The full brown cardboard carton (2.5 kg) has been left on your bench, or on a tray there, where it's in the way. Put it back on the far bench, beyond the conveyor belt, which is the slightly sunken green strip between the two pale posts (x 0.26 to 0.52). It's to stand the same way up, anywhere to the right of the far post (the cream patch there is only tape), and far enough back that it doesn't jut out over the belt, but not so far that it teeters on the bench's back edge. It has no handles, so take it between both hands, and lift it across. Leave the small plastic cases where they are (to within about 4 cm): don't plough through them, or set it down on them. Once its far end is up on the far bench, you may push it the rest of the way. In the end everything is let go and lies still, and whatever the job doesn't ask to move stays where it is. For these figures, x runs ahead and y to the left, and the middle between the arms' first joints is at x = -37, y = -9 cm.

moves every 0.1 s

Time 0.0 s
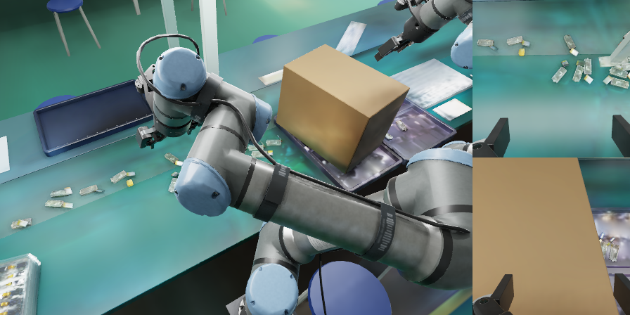C549 R619636476477588542586498551088 L461636383475588542586500551088

R500500502500500501500 L505500504
R500500503499500502500 L510500507501500499500
R500501506498500504500 L523500517503499497500
R500501507497500505500 L532500523505499495500
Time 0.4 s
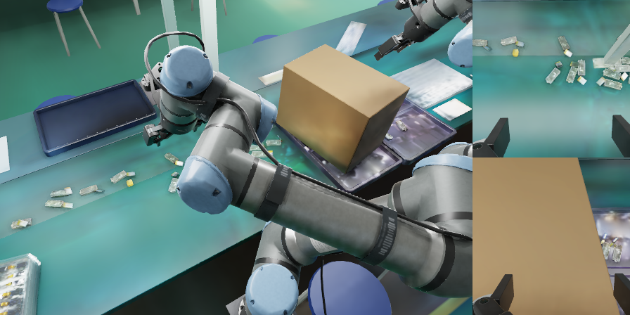C549 R619636477474587541586502551088 L466636387477587543586497551088

R500500512497500508500 L547501535506499493500
R500500514496500510500 L554501540507499492500
R500501518495500512500 L561501544508498491500
R500501519494500513500 L561501544508498490500
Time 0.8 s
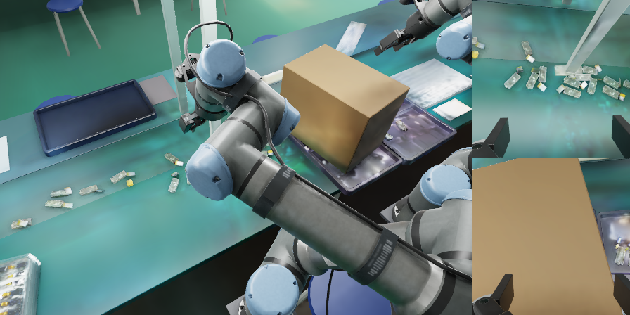C549 R619636483463586536585516550088 L486637402485585551584484552088

R500501521494500514500 L562501544508498490500
R500500521494500515500 L561501545508499491500
R500501521494499514500 L561501545508499491500
R500500521494499514500 L561502545507499491500
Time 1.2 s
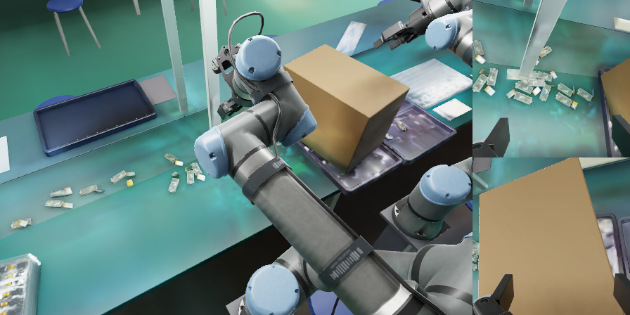C549 R619637490447580529580535549088 L508637418494580559580469551088

R500501521494500514500 L562502544507498490500
R500500521494500515500 L562502544508498491500
R500501518494500514500 L561501545508498491500
R500502516494500514500 L561501545508498491500
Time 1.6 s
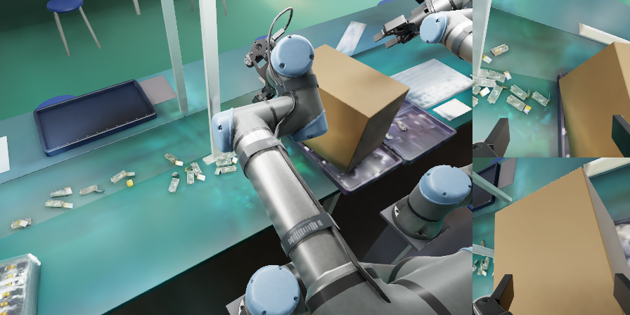C549 R619637497433571523572553545088 L531637435502574567575455549088

R500503513494500514500 L561501545507498490500
R499503512494500514500 L562500544508498491500
R499504508495500512500 L561500545508499491500
R499504507496500510500 L561500545508499491500
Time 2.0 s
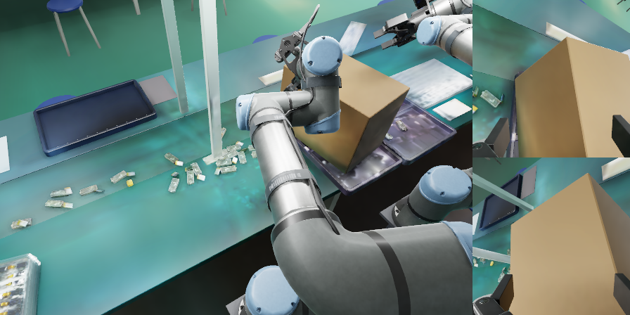C549 R619638501423561518562567541088 L553638451508567574567441545088

R500506507497500506500 L556500541508499491500
R500508509498500504500 L551500537507498491500
R498516510 L541505529506498493500
R497522510 L534510525505499494500
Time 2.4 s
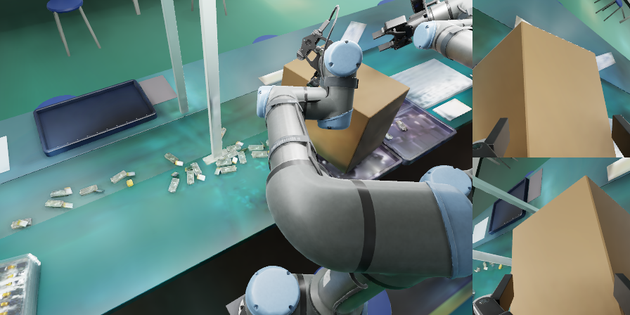C549 R619642504420557517559571539088 L571639464513559580560431541088

R497524506 L526522519503500497500
R497521503 L523530518
R498515500 L514529511
R498510500 L508522506
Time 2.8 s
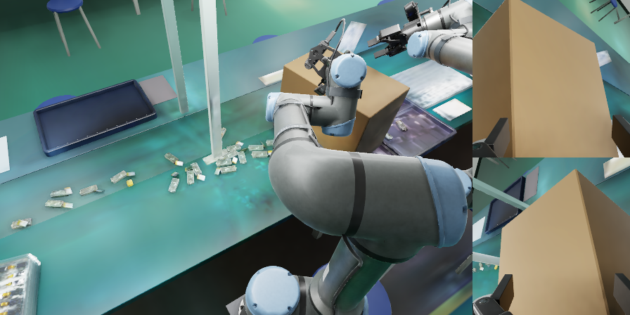C549 R618649505420557517559571539088 L578648470515557581559429540088

R499505500 L502510502
R499502500 L502505501
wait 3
R499503501 L500503501
R497505501 L500505503
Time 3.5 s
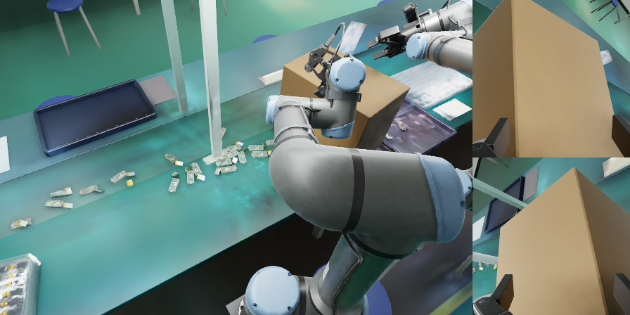C549 R617650505420557517559571539088 L578651470515557581559429540088

R494512503 L499512507
R491517503 L498517509
R489523504 L498522511
R489524504 L499524511
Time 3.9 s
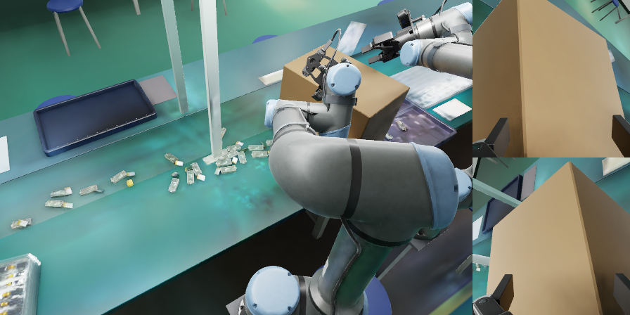C549 R614656506420557517559571539088 L578657473515557581559429540088

R491525502 L500525509
R493524500 L501524507
R496517498 L502517504
R498512499 L502512502
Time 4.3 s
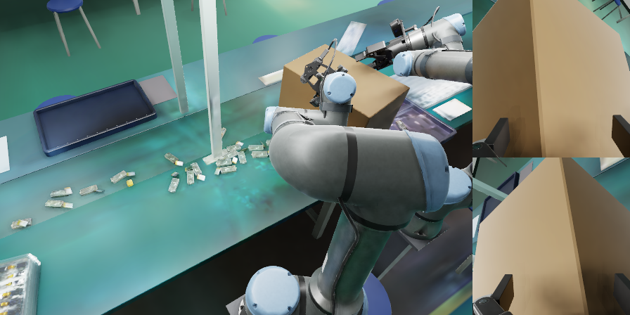C549 R612664506420557517559571539088 L578665476515557581559429540088

R499505499 L501505500
R499503500 L500503500
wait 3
R499500500 L500499501
R497499499 L501499501
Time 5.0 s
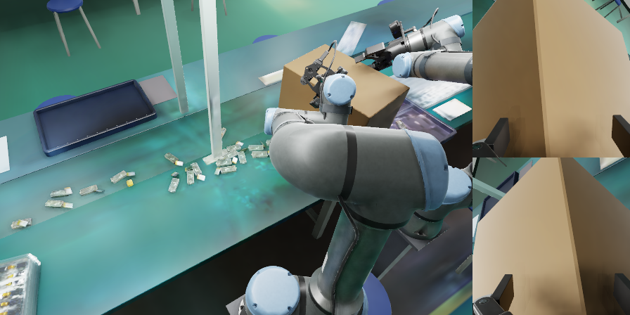C549 R611665506420557517559571539088 L579666476515557581559429540088

R497499499 L501498502
R498498499 L501498501
R500498499 L501498501
R500498499 L501498500
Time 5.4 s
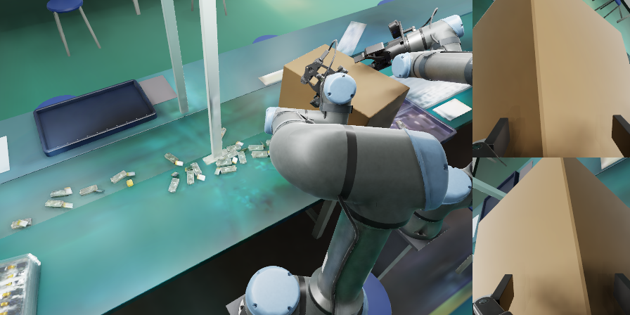C549 R611665506420557517559571539088 L579665476515557581559429540088

R500498499 L501497501
R499498499 L501497501
R499497499 L501497501
R499498500 L501497500
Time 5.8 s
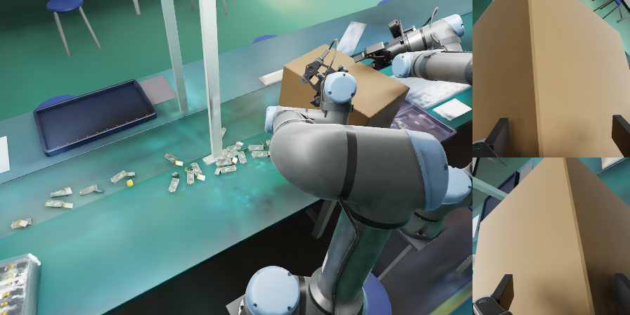C549 R610664505420557517559571539088 L579665476515557581559429540088

R500498500 L501497500
R499498500 L501497500
R499497500 L501496501
R499497500 L501496501
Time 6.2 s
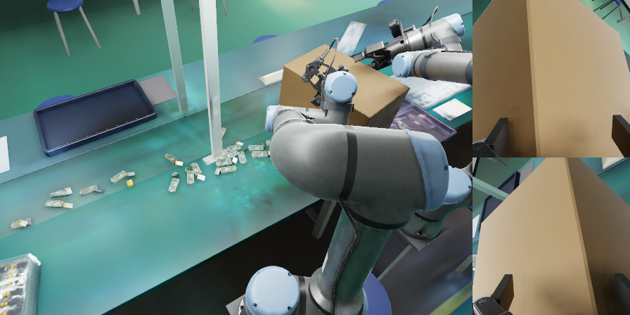C549 R610663505420557517559571539088 L579664477515557581559429540088

R500497500 L501496501
R500498499 L501497500
R499498499 L501496500
R499497499 L501496500
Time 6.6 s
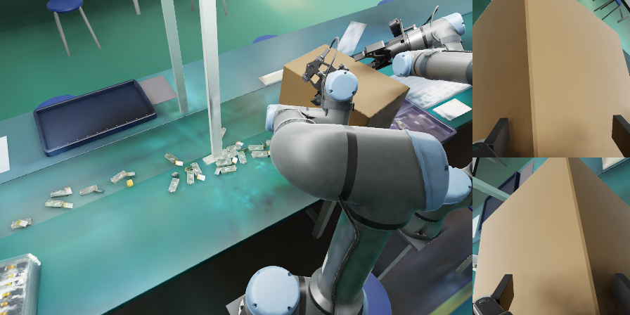C549 R610663505420557517559571539088 L579664477514558580559430540088

R499497499 L501496501
R499497499 L502496501
R498497499 L502496501
R498497499 L502496500
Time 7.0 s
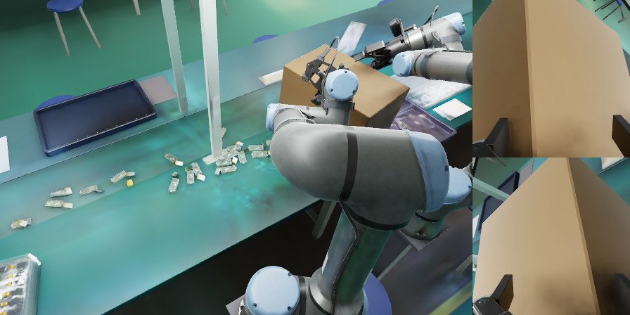C549 R610663505420558517559571539088 L579664477514558580559430540088

R498497499 L502496500
R498497499 L502496500
R498497499 L502496500
R498497499 L502496500
R498497499 L502496500
R498497499 L502496500
R498497499 L502496500
R498497499 L502496500
R498497499 L502496500
R498497499 L502496500
R498497499 L502496500
R498497499 L502496501
R498497499 L502496501
R498497499 L502495501
R498496499 L502495501
R498495499 L502494501
R497495499 L502493501
R497495499 L503493501
R497495499 L503492501
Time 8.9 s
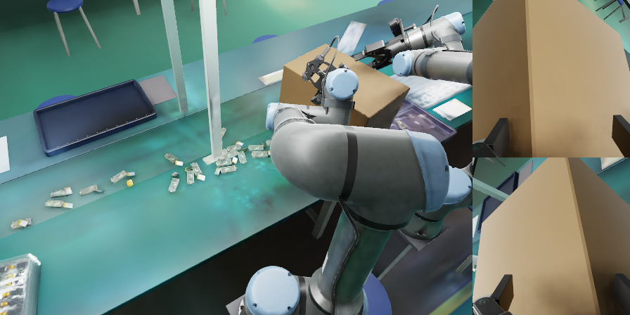C549 R610663505420558517559571539088 L579664477514558580559430541088

R497494499 L503492501
R497494498 L503492500
R497494498 L503492500
R497495498 L503492500
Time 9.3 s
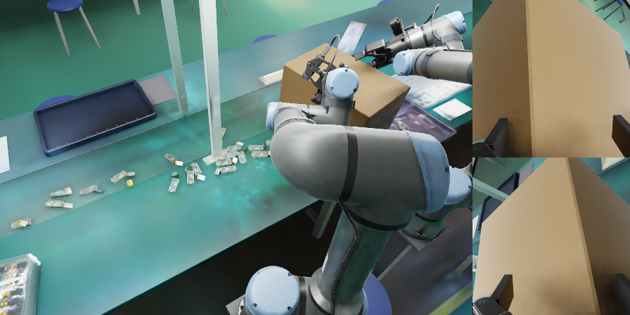C549 R610662505420558517559571539088 L579663477514558580559430541088

R497495498 L503492501
R497495498 L503492501
R497494498 L504491501
R497493498 L504490500
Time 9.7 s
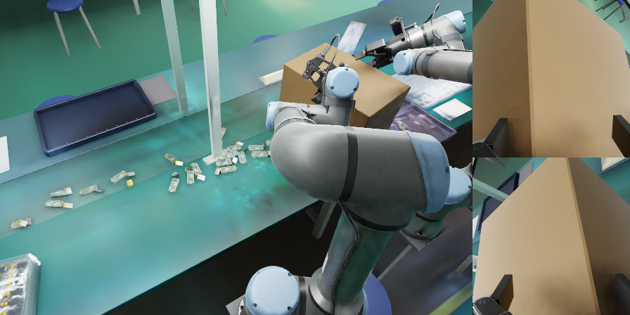C549 R610661505420558517560570539088 L579662477514559580559430541088

R497493499 L503489500
R497493499 L504489500
R497493499 L503490501
R497492498 L503490501
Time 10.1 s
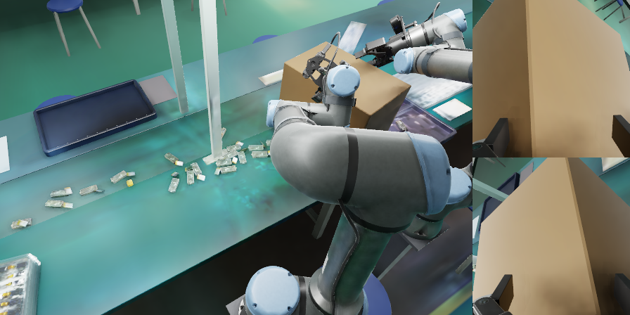C549 R610660505420558517560571539088 L579661477514558580559430541088

R497492498 L503490500
R497492498 L503490500
R497492498 L503490500
R497492498 L503490501
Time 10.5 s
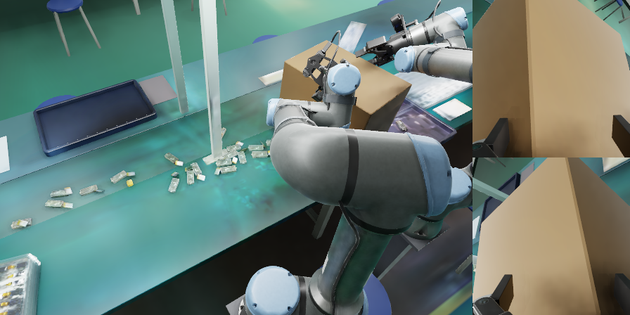C549 R610659505420558517560570539088 L579660477514558580559430541088

R497493498 L503490501
R497494498 L503491501
R497494498 L503491500
R497494498 L503491501
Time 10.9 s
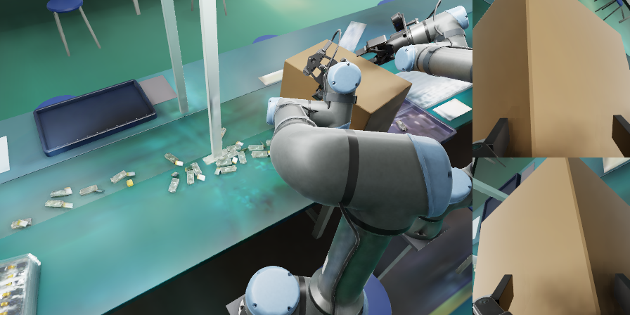C549 R610658505420558517560570539088 L579659477514558580559430541088

R497494498 L503492501
R497495499 L503493501
R497495498 L503493500
R497496498 L503493500
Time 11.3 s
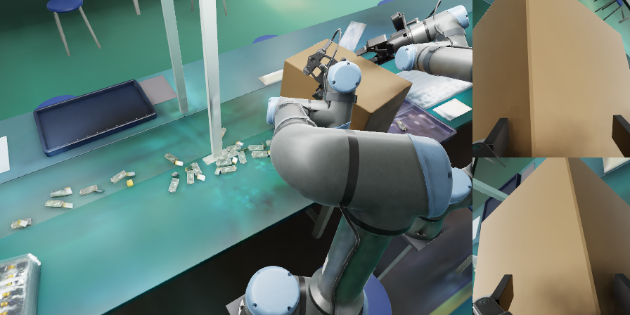C549 R610657505420558517560570539088 L579658477514558580559430541088

R497496498 L503493500
R497496498 L503494500
R497496498 L503494500
R497496498 L503494500
R497496498 L503494500
R497496498 L503494500
R497496498 L503494500
R497496498 L503494500
R497496498 L503494500
R497496498 L503494500
R497496498 L503494500
R497496499 L503494501
R496496500 L503494502
R496496502 L502494504
R495497503 L501495506
R494497505 L500495508
R494497506 L499495509
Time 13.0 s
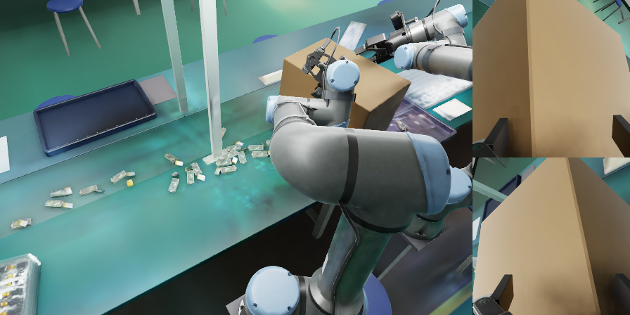C549 R610657507420558517559570539088 L578658479514558580559430541088

R493497508 L499495511
R493497509 L499496512
R493497509 L499496512
R493497509 L499496511
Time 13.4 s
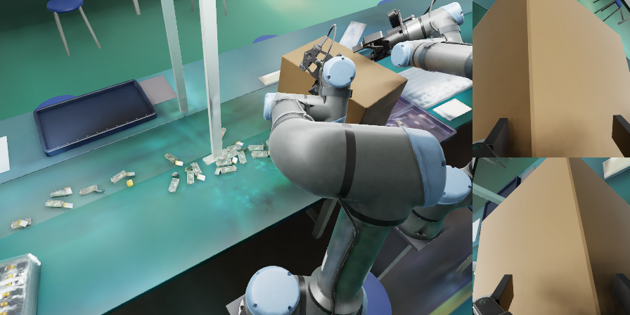C549 R608657511420558517559571539088 L577658483514558580559430541088

R493497509 L499496512
R493497509 L499496512
R493497509 L499496512
R493497509 L499495512
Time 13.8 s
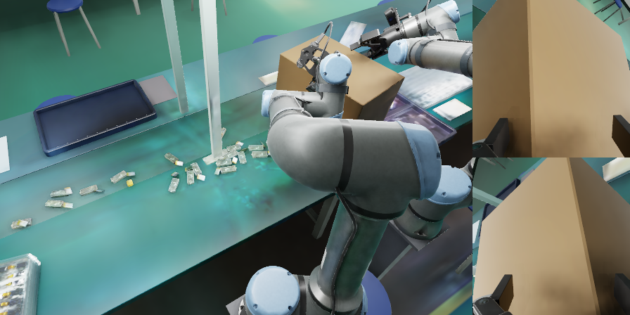C549 R607657514420558517559571539088 L575658487514558580559430541088

R493497509 L499495512
R493497509 L499495512
R493497509 L499496512
R493497509 L499496512
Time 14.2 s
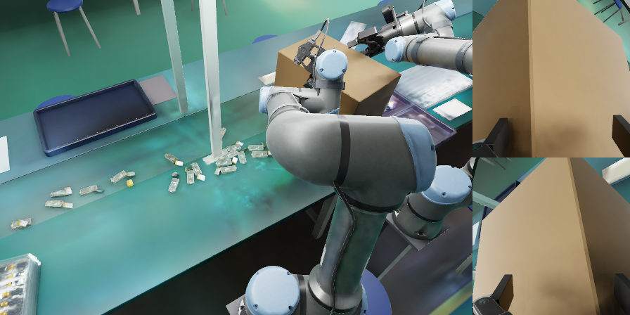C549 R606657518420558517559571539088 L574658491514558580559430541088

R493498509 L499496512
R493497509 L499496511
R493497508 L499495511
R493497508 L499495511
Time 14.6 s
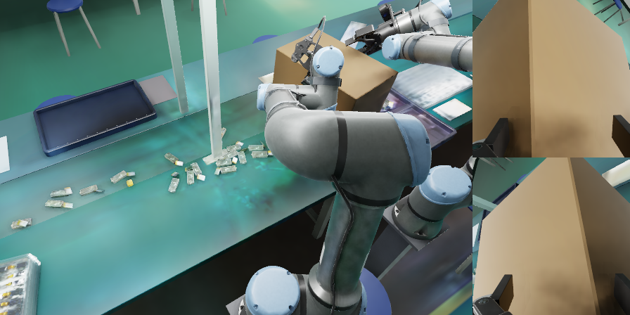C549 R604657522420558517559571539088 L572658495514558580559430541088

R494498506 L500496509
R494497505 L501496507
R495497502 L502496505
R495497502 L502495504
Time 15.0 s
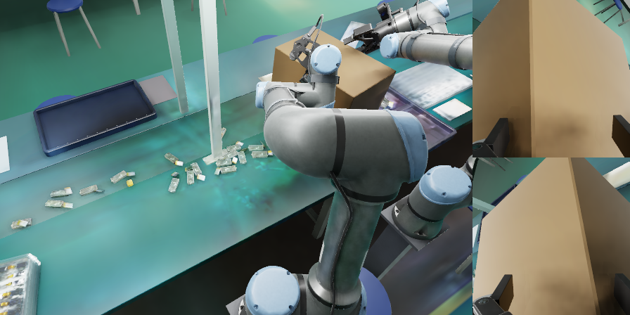C549 R603657524420558517560571539088 L571658497514558580559430541088

R496497500 L503496502
R496497499 L503495501
R496497498 L503496501
R496497498 L503496501
R497497498 L503496501
R497497498 L503495501
R497497498 L503495501
R497497498 L503495501
R497497498 L504496501
R497497498 L504496501
R497497498 L504496501
R497497498 L504495500
R497497498 L504495500
R496497499 L503495501
R496497500 L503495502
R495497502 L502495504
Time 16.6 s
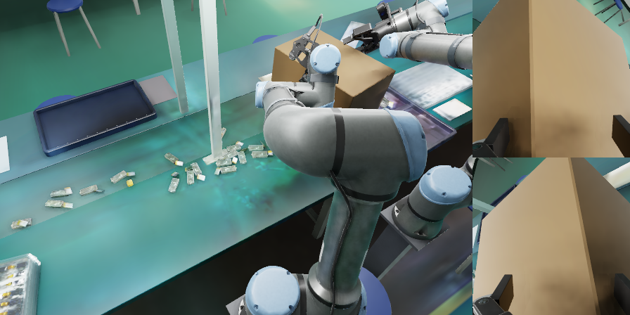C549 R603658525420558517560570539088 L571658498514558580559430541088

R495497503 L501495506
R494497505 L500495508
R494497506 L500495510
R493497508 L499496511
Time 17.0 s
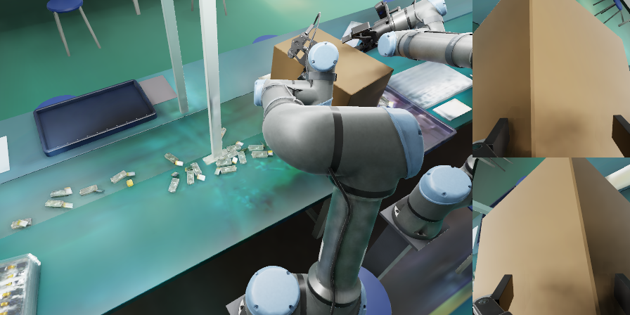C549 R602657527420558517559570539088 L570658500514558580559430541088

R493497509 L499496512
R492497509 L499496512
R492497509 L499496512
R492497509 L499496512
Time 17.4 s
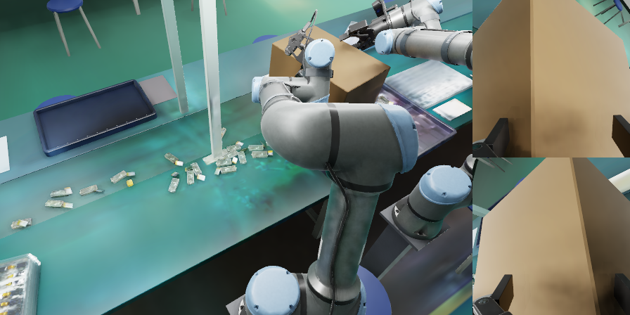C549 R601657531420558517559570539088 L568658504514558580559430541088

R492497509 L499496512
R493497509 L500496512
R492497509 L499496512
R492497509 L499496512
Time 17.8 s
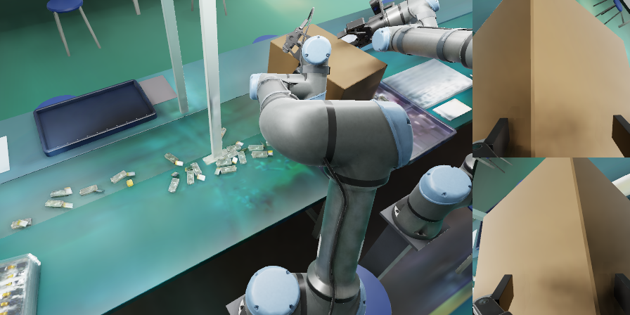C549 R599657535420558518559570539088 L567658509514558580559430541088

R492497509 L499496512
R493498509 L500496512
R492497509 L500495512
R492498509 L499496512
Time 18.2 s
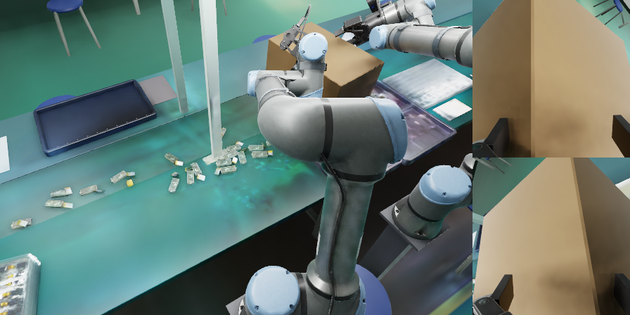C549 R598657539420558518559570539088 L565658513514558580559430541088

R492497508 L499496512
R492498508 L499496512
R492497509 L499495512
R492497509 L500495512
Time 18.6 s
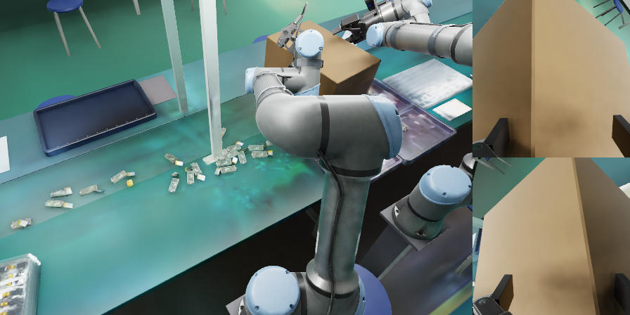C549 R597657542420558518559571539088 L563658517514558580559430541088

R492497509 L500495512
R492497508 L500496512
R491497509 L499496512
R492497509 L500496512
